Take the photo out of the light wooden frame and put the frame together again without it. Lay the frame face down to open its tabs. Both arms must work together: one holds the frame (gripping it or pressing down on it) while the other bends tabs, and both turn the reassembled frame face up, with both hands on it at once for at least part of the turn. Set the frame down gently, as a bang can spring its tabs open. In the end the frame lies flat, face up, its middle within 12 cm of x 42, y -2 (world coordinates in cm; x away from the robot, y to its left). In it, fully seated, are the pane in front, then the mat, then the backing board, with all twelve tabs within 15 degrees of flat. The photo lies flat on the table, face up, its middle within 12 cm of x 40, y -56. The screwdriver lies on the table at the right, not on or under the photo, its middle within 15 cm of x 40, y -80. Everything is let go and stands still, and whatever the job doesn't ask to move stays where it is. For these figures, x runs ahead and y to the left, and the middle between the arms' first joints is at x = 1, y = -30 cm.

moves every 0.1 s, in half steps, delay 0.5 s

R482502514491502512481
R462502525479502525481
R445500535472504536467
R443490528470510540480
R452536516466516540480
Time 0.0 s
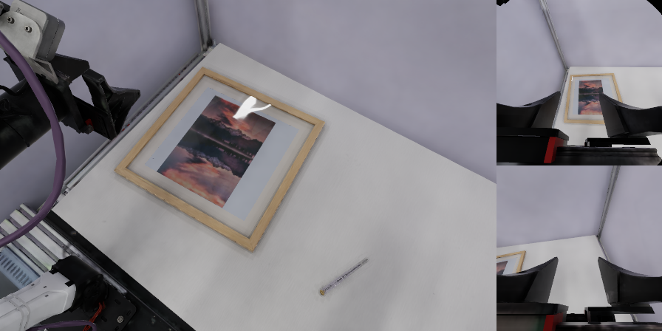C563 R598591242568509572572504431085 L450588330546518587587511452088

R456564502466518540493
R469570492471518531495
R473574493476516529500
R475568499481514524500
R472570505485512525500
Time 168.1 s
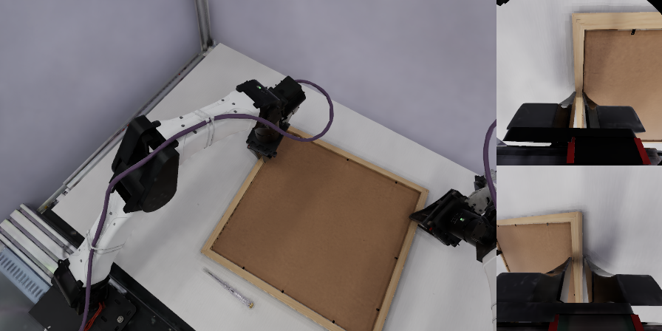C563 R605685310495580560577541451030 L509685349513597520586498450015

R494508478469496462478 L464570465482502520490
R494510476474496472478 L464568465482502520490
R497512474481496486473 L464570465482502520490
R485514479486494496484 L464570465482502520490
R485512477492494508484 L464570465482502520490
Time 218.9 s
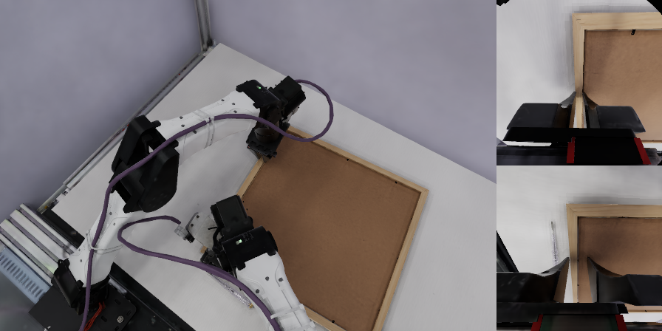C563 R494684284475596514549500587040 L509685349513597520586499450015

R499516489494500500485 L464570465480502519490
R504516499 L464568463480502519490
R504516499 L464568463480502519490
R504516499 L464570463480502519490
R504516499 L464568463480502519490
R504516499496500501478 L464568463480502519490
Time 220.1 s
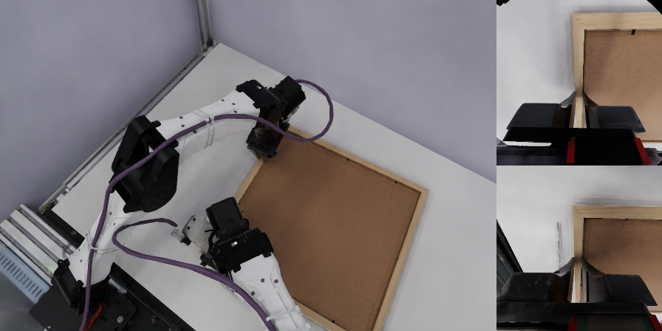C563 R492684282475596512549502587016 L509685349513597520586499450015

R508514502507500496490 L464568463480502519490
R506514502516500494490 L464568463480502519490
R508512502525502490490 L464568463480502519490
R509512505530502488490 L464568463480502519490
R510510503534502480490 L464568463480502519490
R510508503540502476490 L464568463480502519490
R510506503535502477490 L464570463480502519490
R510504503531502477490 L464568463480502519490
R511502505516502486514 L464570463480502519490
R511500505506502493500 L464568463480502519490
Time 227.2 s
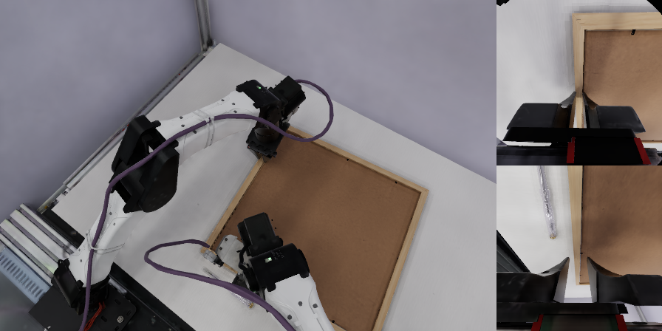C563 R514680270494600506550497587039 L509685349513597520586499450015

L464570463480502519490
L464568465480500519490
L464570463480502519490
R501508504 L464568463480502519490
R502516507498500501500 L464568463480502519490
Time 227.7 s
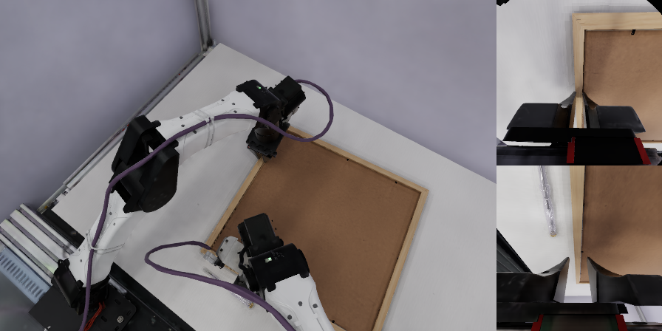C563 R515680269495600505549498587039 L509685349513597520586499450015

R502524507 L464568463480502519490
R502530507496500501500 L464568463480502519490
R499530504 L464570463480502519490
R497534503 L464568463480502519490
R495534505496500501500 L464568463480502519490
R495534505 L464568463480502519490
R495538505494500500500 L464568463480502519490
R495536505 L464568463480502519490
R495532505 L464568463480502519490
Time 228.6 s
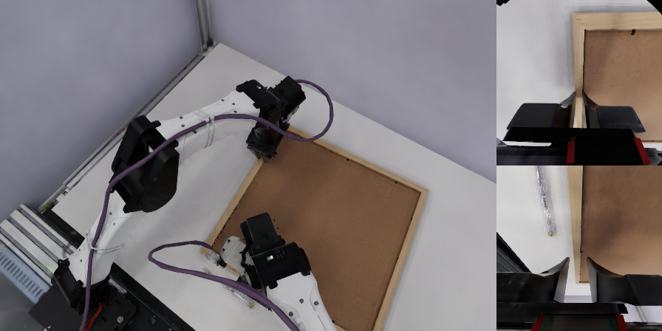C563 R516681269496600504550499587039 L509685349513597520586499450015

R494526507 L464568463480502519490
R494520507 L464568463480502519490
R494520507 L464568463480502519490
R495520505 L464568463480502519490
R495520505 L464568465480502519490
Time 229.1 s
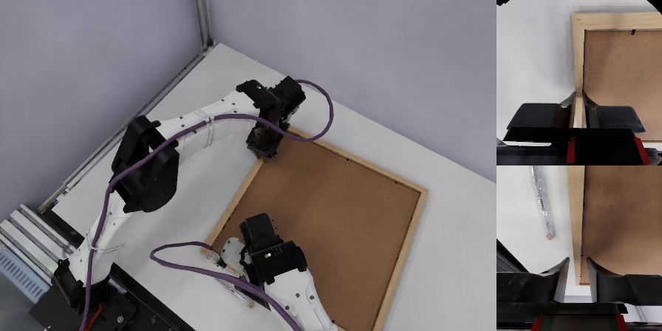C563 R516684269497600501549500587039 L509685349513597520586499450015

R497518503 L464568463480502519490
R497512503 L464568463480502519490
R498510501 L464568463480502519490
R498510501 L464568463480502519490
R498510501499500502480 L464570463480500519490
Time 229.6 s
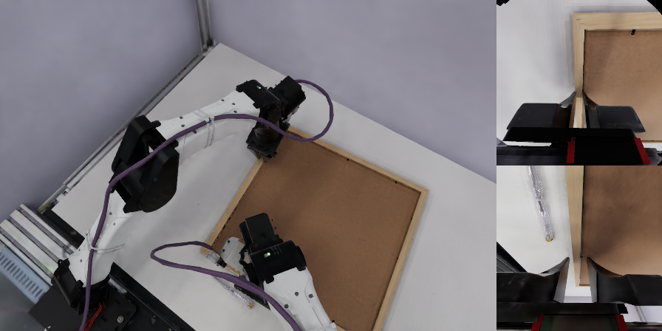C563 R515685270497600502549500587039 L509685349513597520586499450015

R498510501499500502480 L464568463480502519490
R494510498498500501485 L464568463480502519490
R496506499 L464570463480502519490
R496506501 L464568463480502519490
R498506501 L464570463480502519490
R498506501 L464568463480502519490
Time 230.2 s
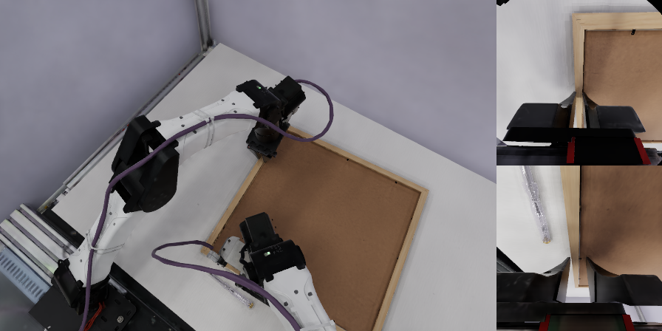C563 R515685270496600502549501587023 L509685349513597520586499450015

R498506501500500500478 L464568463480502519490
R498506501500500500478 L464568463480502519490
R498506501500500500479 L464568463480502519490
R498506501500500500479 L464570463480502519490
R498506501500500500479 L464568463480502519490
R498506501 L464568463480502519490
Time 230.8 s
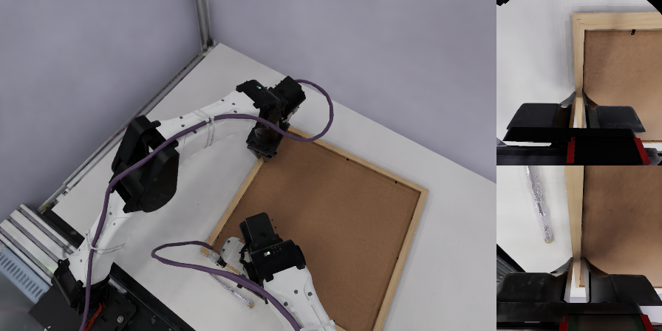C563 R515685270496600501549501587021 L509685349513597520586499450015

R498506501 L464568463480502519490
R498504501514500494490 L464568463480502519490
R498504501529500485490 L464568463480502519490
R498502501542500476490 L464568463480502519490
R499498502550502470490 L464568463480502519490
R501494502550502470490 L464568463480502519490
R501492502549504472490 L464568463480502519490
R501492502544504475490 L464568463480502519490
R503492503541506478490 L464568463480502519490
R503492505531506486490 L464568463480502519490
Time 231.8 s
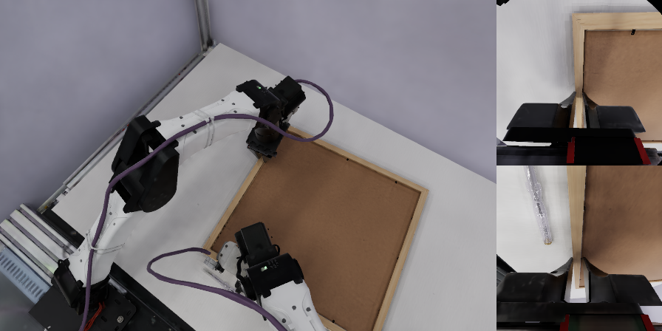C563 R515685269503599515548485587021 L509685349513597520586499450015

R503492505521506493490 L464568463480502519490
R503492505508506500514 L464568463480502519490
R501492504500506506512 L464568463480502519490
R499494504486506515512 L464568463480502519490
R501494504473506522500 L464568463480502519490
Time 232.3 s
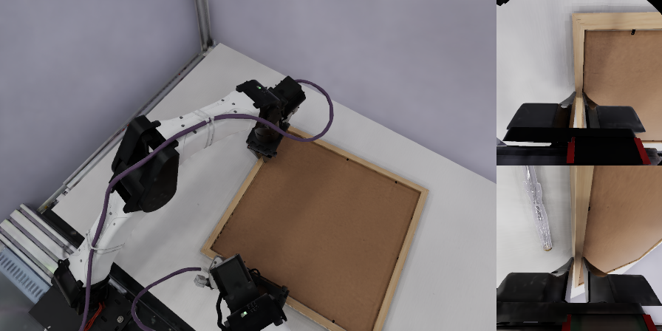C563 R515684269517591538541459581020 L509685349513597520586499450015

R501490504464504525500 L464568463480502519490
R501492496458502526500 L464568463480502519490
R499496487454498525500 L464568463480502519490
R499500487454496523500 L464568463480502519490
R501500488464496517478 L464568463480502519490
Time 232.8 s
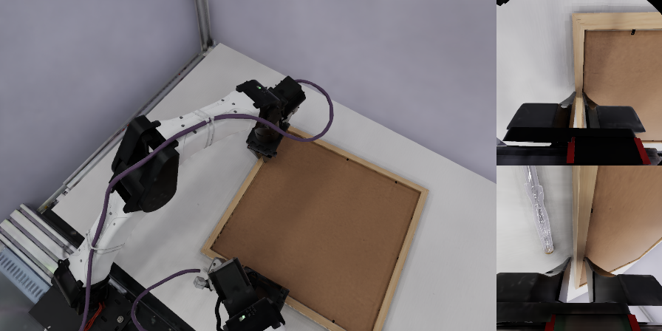C563 R515686270512594532546467582031 L509685349513597520586499450015

R500502485476496512478 L464568463480502519490
R501504488488496507471 L464568463480502519490
R509506498498498499484 L464570463480502519490
R509504498510500492484 L464570463480502519490
R509502498520500487485 L464568463480502519490
